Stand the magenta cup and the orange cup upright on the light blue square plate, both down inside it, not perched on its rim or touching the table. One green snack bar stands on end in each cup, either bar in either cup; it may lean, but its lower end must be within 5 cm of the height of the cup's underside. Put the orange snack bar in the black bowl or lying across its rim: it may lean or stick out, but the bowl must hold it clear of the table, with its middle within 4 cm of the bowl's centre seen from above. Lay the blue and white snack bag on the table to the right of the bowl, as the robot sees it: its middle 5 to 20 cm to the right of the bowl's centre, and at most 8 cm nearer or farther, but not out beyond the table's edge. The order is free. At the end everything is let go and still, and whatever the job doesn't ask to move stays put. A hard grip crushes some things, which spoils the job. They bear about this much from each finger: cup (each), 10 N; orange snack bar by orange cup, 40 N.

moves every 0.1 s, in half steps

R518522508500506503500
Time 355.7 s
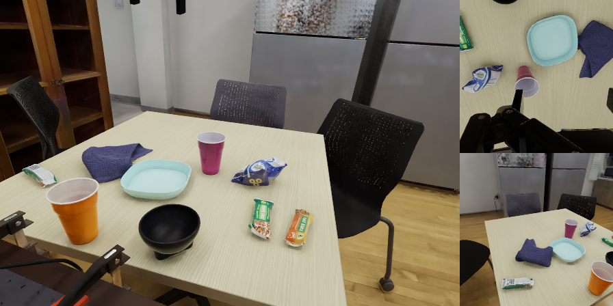C525 R465495383494596526406486531088e416407262

R534544515500514506500
R551566525499520508500
R560580530498524510500
R564584532496526511500
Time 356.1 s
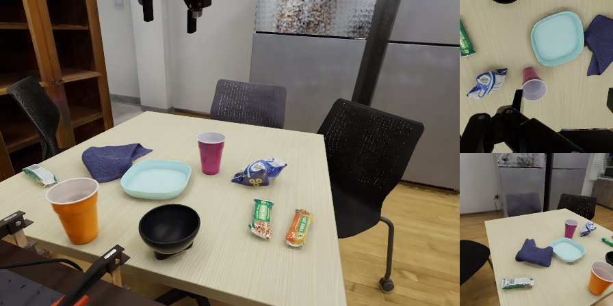C525 R471504385493596526409483538088e419406268

R550560528498520510500
R552556530499522508500
R554556533499522508500
R561564535501526510500
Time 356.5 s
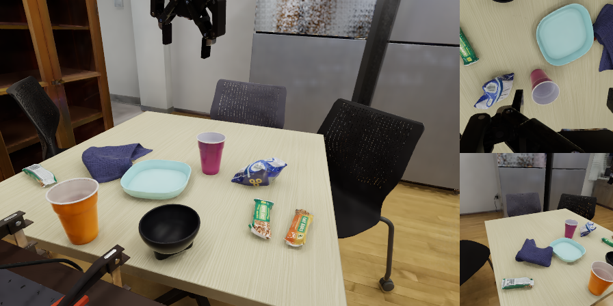C525 R477513388491596526414479547088e423406278

R552550527501520507500
R556556528501520507500
R557560530501520507500
R563566533502522509500
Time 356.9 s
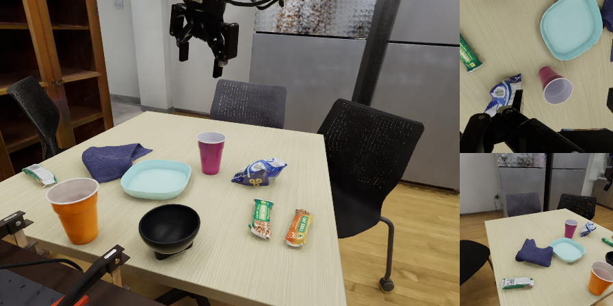C525 R484522391489596527421476556088e427407288

R552554527501516507500
R556558528501516507500
R560562530501518507500
R565568534504520507500
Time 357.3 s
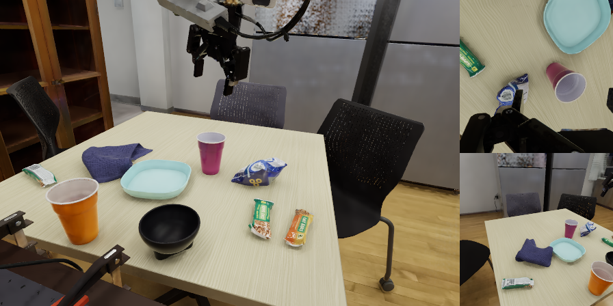C525 R490530394488595528428472563088e431409298

R556554526502516506500
R557560527502516506500
R560562530502518506500
R565570534504522507500
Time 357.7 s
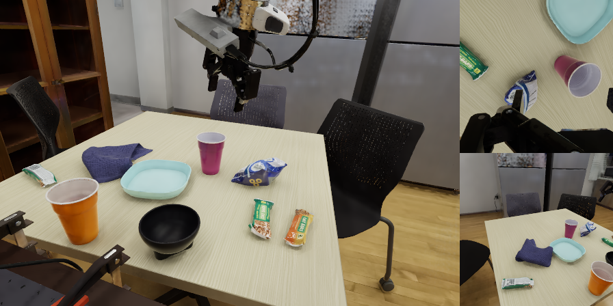C525 R497539397487595530436469570088e436414308

R555556527504516505500
R556562528504516505500
R557564533505518506500
R561570537506520508500
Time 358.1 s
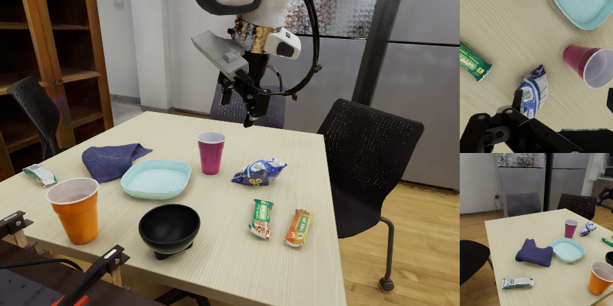C525 R503547400487594531443467575088e440418315

R550556531505516506500
R553562531505516506500
R554566535505518506500
R561572540506522508500
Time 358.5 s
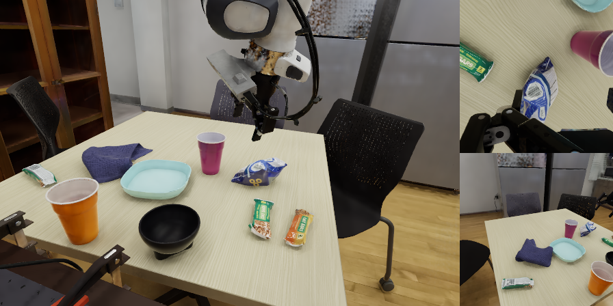C525 R510557403486593534452463580088e446426323

R550558534505516506500
R553564534507518505500
R554566535508520506500
R555568537508522506500
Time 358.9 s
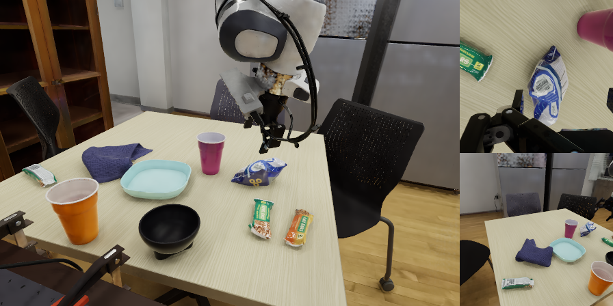C525 R517566407486592537461460583088e451433328

R550558531507518505500
R546554529507518505500
R537546528507516505500
R532540528507516505500
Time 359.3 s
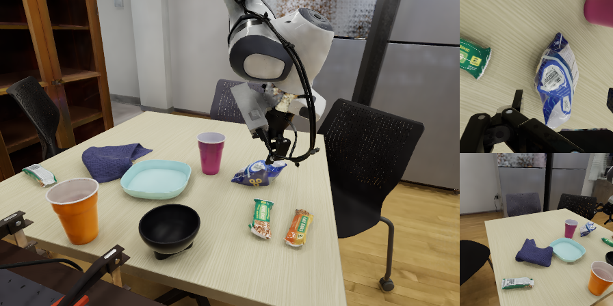C525 R522573409487591540468458585088e456441332

R529534525505514503500
R527530522504514505500
R521524519503512503500
R520522517503512503500
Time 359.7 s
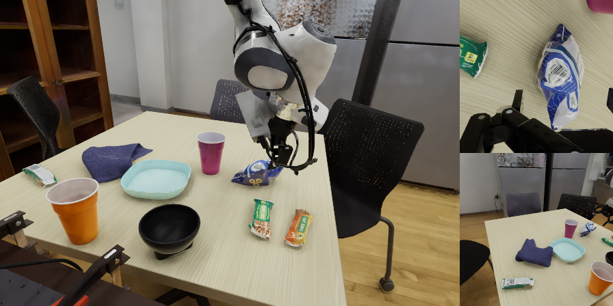C525 R525577411487590541472457586088e458445333

R517520517504510502500
R516520515505510503500
R516518513505510503500
R513514510504508502500
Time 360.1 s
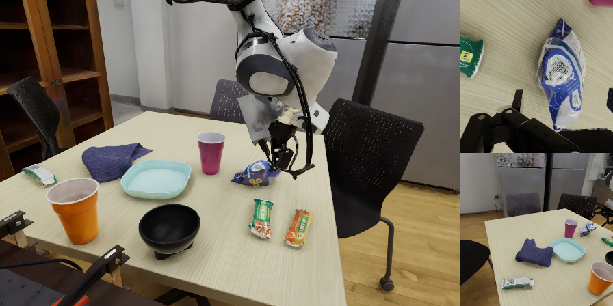C525 R526580412487590542474456586088e460447334

R512508508503508500500
R508506509503506500500
R505502509501506502500
R504502507503506503500
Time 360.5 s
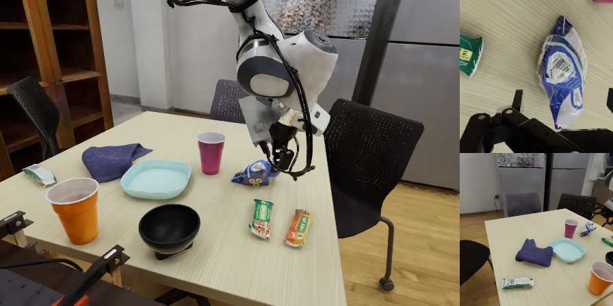C525 R527580413488590543475456586088e460448335

R505504506
R504504505
R504504502
hold
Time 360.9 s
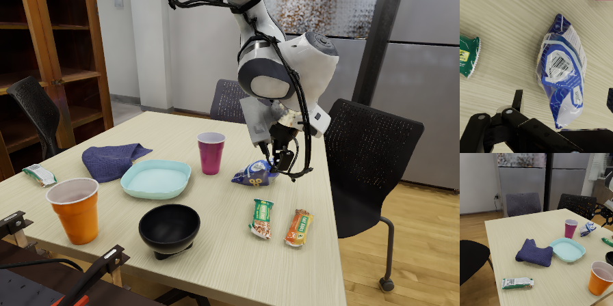C525 R528581413488589544477455586088e461449334

hold
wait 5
R495524515499498498500
R492542528
R490556535
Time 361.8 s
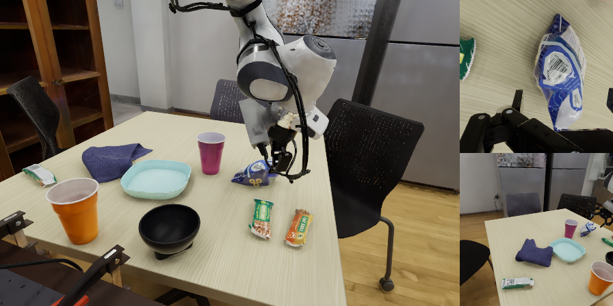C525 R527583415488589544477454586088e461451335

R495550528
R498546525
R500538524500498497500
R500534524
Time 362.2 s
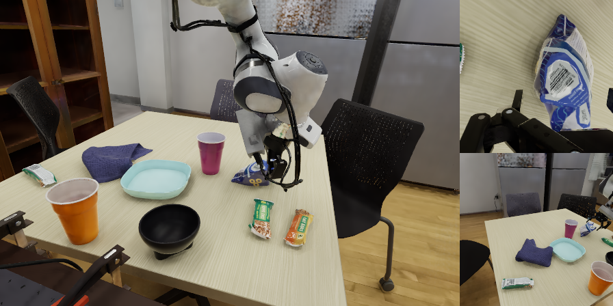C525 R526590419488589544477455586088e462456338

R500530521
R500526518
R500524516
R499522514
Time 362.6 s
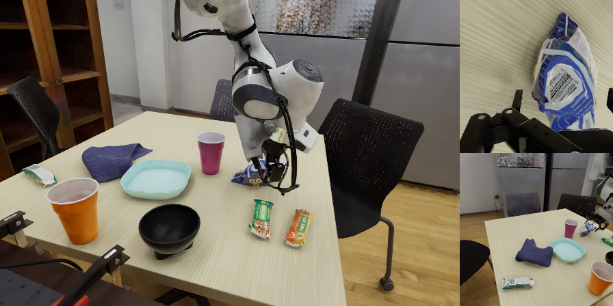C525 R525593421488589544477454586088e463460339

R499520514
R499518511
R499514508
R501510507
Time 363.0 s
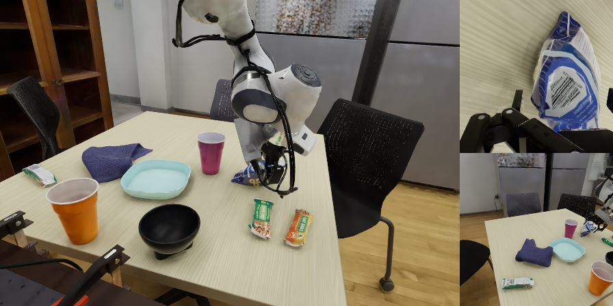C525 R525595422488589544476454586088e463462340

R500506506
R500504506
R498504504499498498460
R497504503499498498460
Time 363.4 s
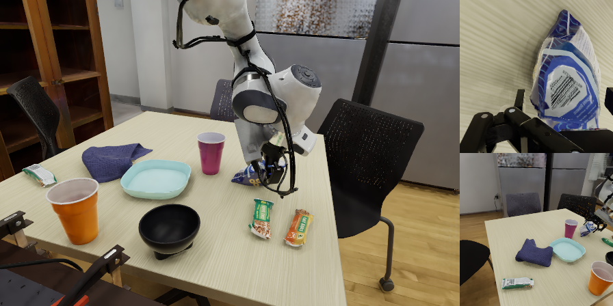C525 R526596422488589544476454586080e463463340

R497504503497498500460
R498504501497500500460
R499504498497500500460
R499506493497500500460
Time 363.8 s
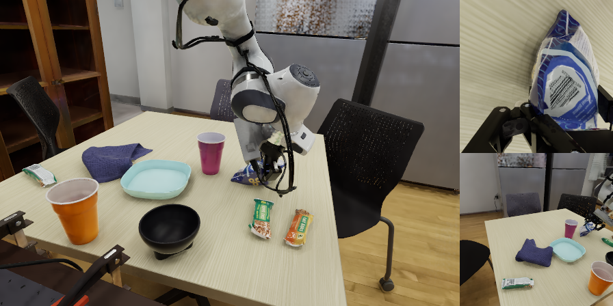C525 R525595424488589544476454586062e463463340

R502504493497498500460
R502504493497498500460
R500504494
R500504494
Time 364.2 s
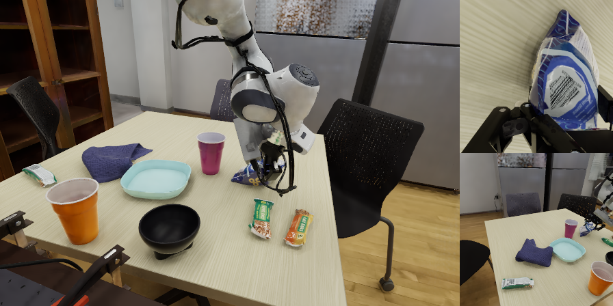C525 R525595423488589544476455586062e463463340

R499506493
R499504493
R499504496
R499504496
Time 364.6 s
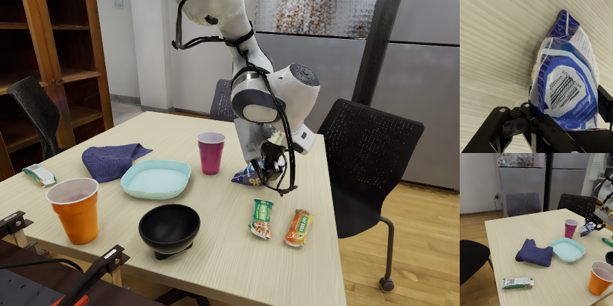C525 R525596423488589544476455586062e463463341

R497504497
R497504497
R497504497
R497504497
R497504497
R497504497
R497504497
R497504497
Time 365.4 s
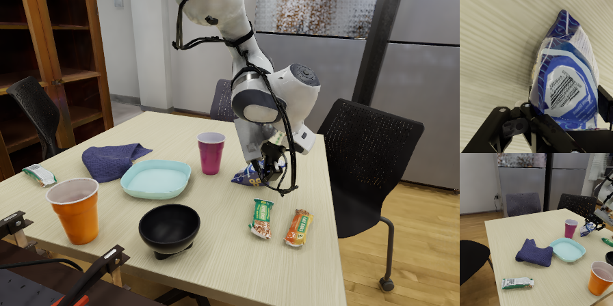C525 R525596423488589543475455586062e463463341

hold
hold
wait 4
R500476500
R500456500
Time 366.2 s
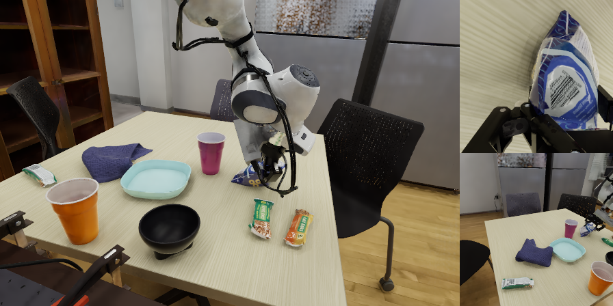C525 R525596423488590543475455586062e463463341

R496434480
R492412462
R485410436504498502490
R476412420506496500490
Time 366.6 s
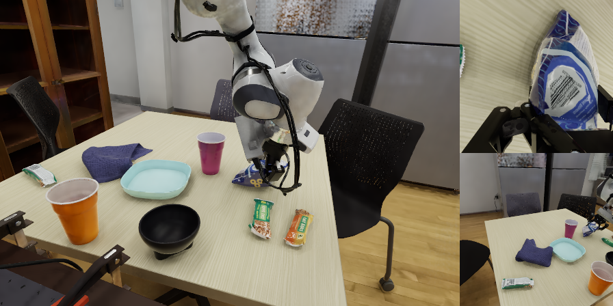C525 R526593417488590541476457587062e462458339

R470422407506494500490
R471432430507496502490
R468440432508496501490
R465442435510496499490
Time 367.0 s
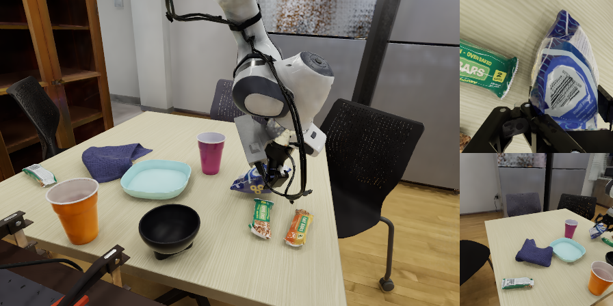C525 R524590405486591539474459587062e463451334

R465446428512496498490
R473446447512498498490
R476446441510498497490
R478446437512498495490
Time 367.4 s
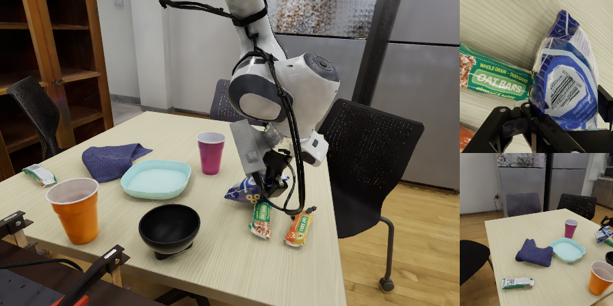C525 R520590392484591539473458587062e463445329

R477448427512498495490
R483450446510500494490
R483450443510500494490
R482450439510498494490
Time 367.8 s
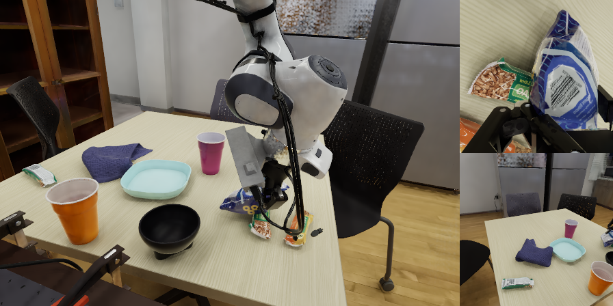C525 R517590381482590539472457586062e464440325

R479454429509498492490
R486454446509500492490
R486454444509500492490
R486456438509500492490
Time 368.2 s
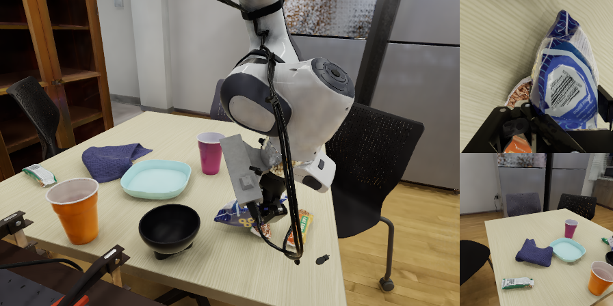C525 R515590370481590539471457585062e464437321

R486458428509498492490
R490458445509500492490
R491460440509500492490
R488462437509500492490
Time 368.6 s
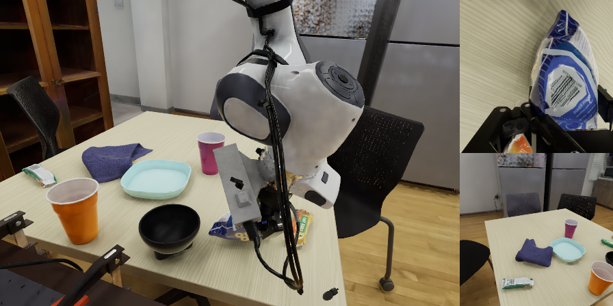C525 R512590359481590539470457585062e465434316

R486464425509498492490
R492462444509500492490
R495466451509500492490
R499468462509500492490
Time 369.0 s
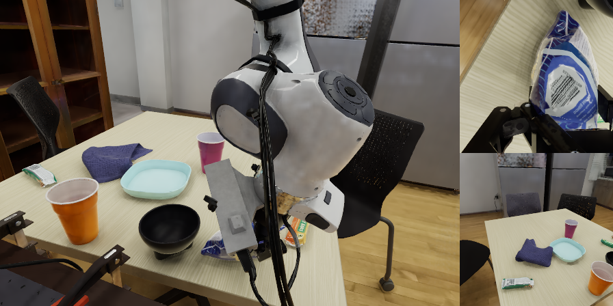C525 R510591348480590538469457585062e466432313

R499470474509500492490
R504480489509500492490
R508486503511502491490
R512492511509502492490
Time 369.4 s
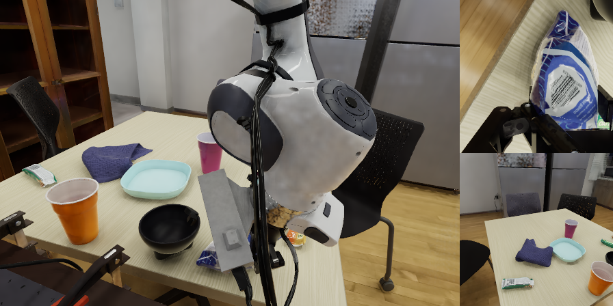C525 R508593344480590539468457584062e466432312

R515496514509502492490
R515498514508502494490
R520500517509502492490
R523500520509502492490
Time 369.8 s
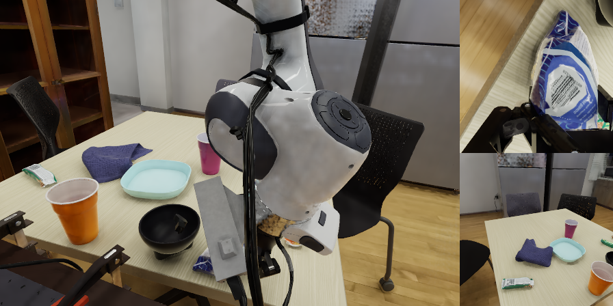C525 R506595343479590539468457584062e467434313

R527500522509502492490
R528496523509502492490
R527494522508504491490
R527494522508504491490
